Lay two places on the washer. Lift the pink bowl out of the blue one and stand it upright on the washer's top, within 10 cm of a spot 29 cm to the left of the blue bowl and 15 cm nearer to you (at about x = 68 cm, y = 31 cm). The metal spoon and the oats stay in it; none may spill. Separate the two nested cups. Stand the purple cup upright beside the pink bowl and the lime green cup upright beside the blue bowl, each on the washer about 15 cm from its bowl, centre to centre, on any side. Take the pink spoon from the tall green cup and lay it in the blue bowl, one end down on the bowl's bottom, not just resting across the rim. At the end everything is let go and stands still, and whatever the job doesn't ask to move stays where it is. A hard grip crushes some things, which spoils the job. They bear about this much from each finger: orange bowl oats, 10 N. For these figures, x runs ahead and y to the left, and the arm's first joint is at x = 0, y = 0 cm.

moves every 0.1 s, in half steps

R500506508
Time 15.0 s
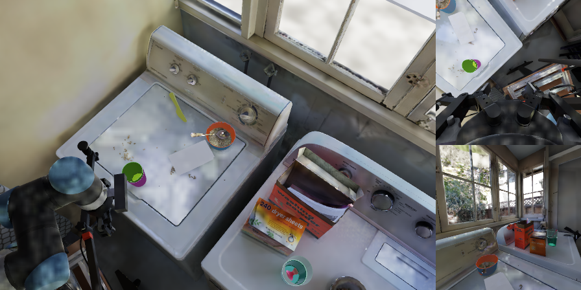C563 R425734313500600500517500401085

R498512516
R497532538
R495550556
R492578586
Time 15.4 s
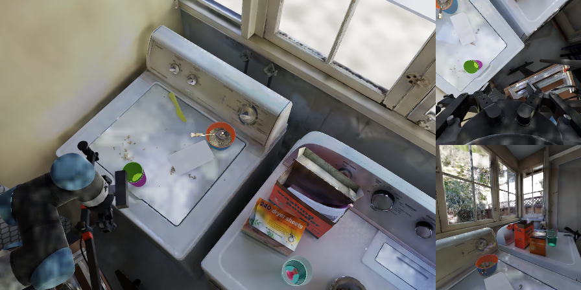C563 R425736317501600500517500401085

R489600610
R488618632
R486630644
R484636652500502502500
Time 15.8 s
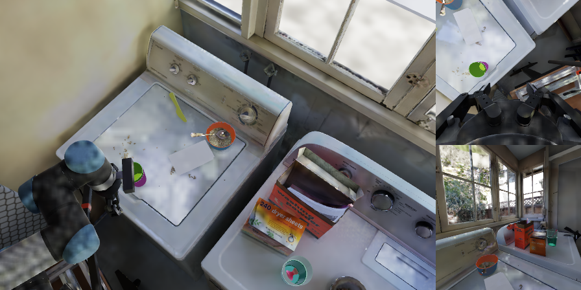C563 R424748332501600500517500401085

R482640657
R482640655
R482640655
R484626638
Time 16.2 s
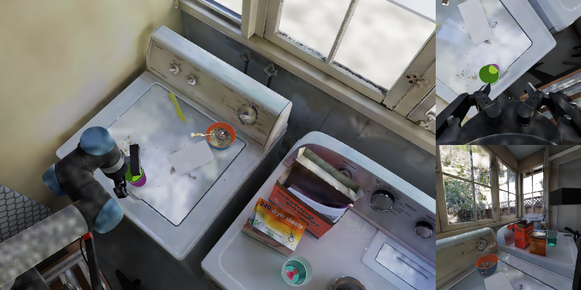C563 R423764351501600501516500401085

R485612624
R488586594
R490566572498502502500
R493544544
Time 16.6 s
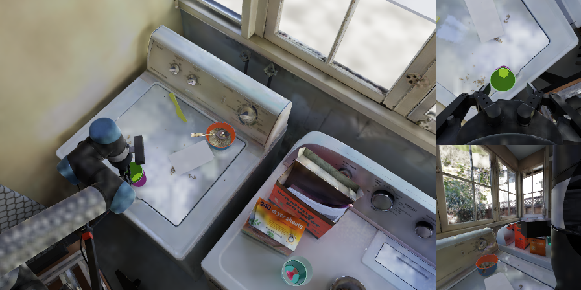C563 R421775363501600500516500401085

R495528526
R496516514
R498510506
R498506502
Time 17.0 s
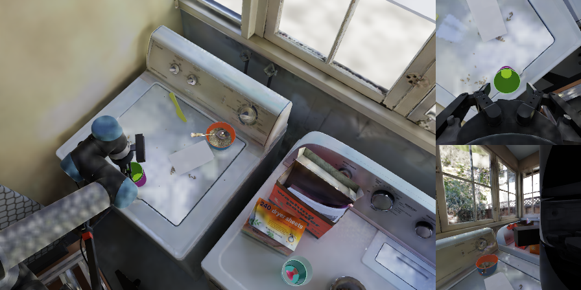C563 R421777366500600500515500401085

R498504500
hold
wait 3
R500510502
R500522504
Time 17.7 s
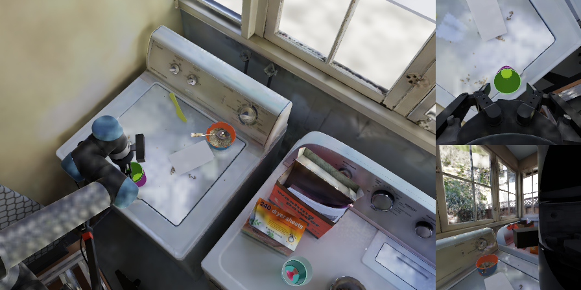C563 R421778366500600500515500401085

R500538506
R500550506
R498550504
R498546502
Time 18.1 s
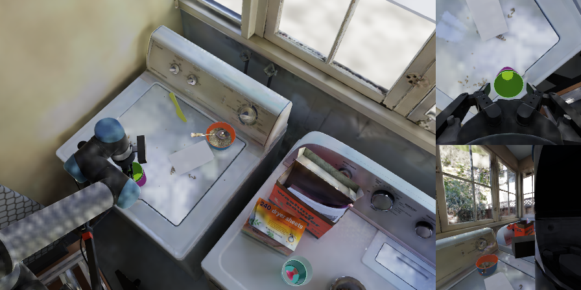C563 R421782367500600500515500401085

R498534500
R498522498
R498514498
R498508496
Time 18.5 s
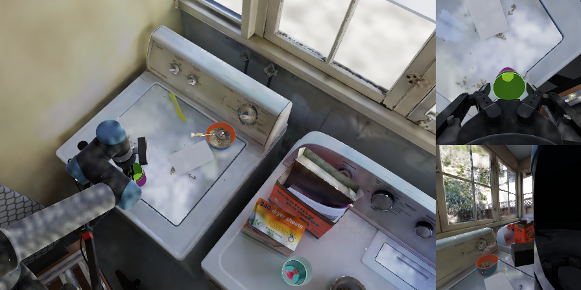C563 R421785367500600500515500401085

R498506496
R498504496
R498504498
hold
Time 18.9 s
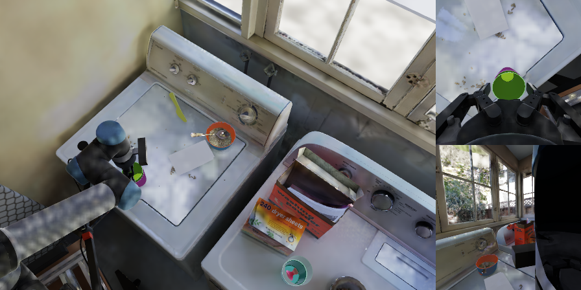C563 R421786367500600500515500401085

R500502500500500500460
R500500500500500500460
R500488500500500500460
R500476500
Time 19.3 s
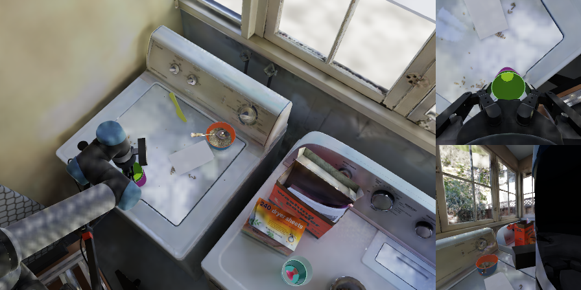C563 R421786367500600500515500401075

R500442500500500500460
R502410502502500500460
R502382502502500498460
R502364502502500498460
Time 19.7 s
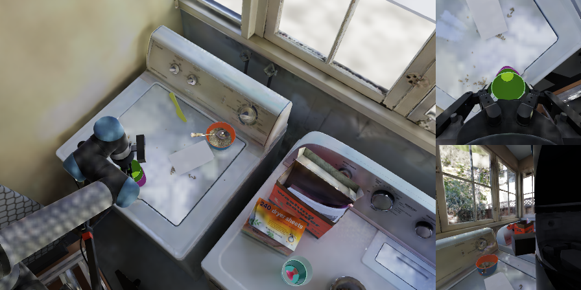C563 R421780366499600499515499401074

R502376502
R502394502
R502424502
R502448502
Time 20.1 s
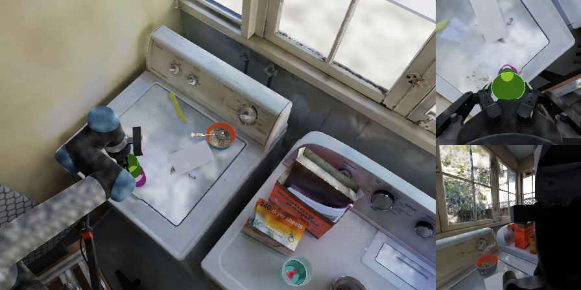C563 R421767366499600499515499401074

R502466502
R502476502
R502484502
R502490502
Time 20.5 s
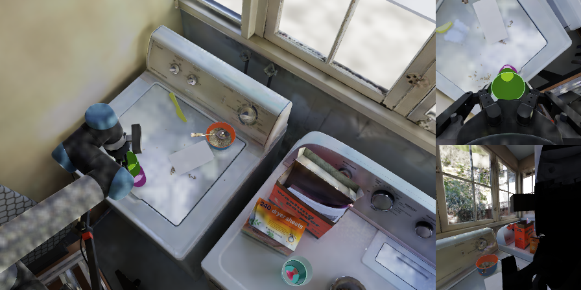C563 R421763367500600500515500401074

hold
hold
R500506500
R500506500
R500506500
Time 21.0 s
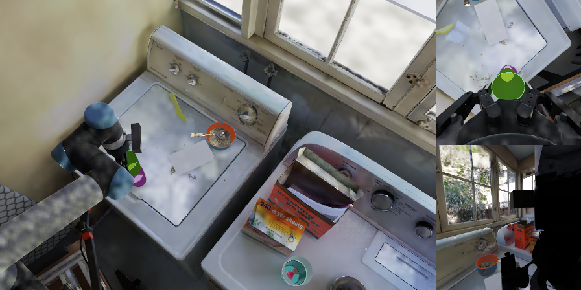C563 R421763367500600500515500401074

R498506498
R498506498
R498506498
R498504498
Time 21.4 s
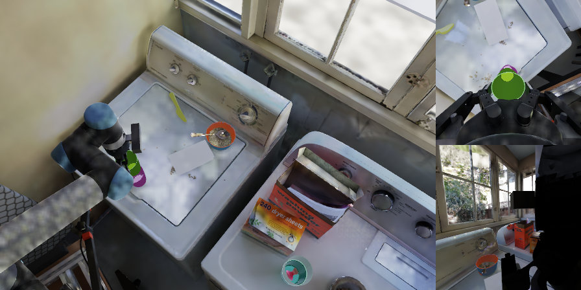C563 R421763367500600500515500401074

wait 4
R512502502
R522502503
R554502509
R584500516
R627506523
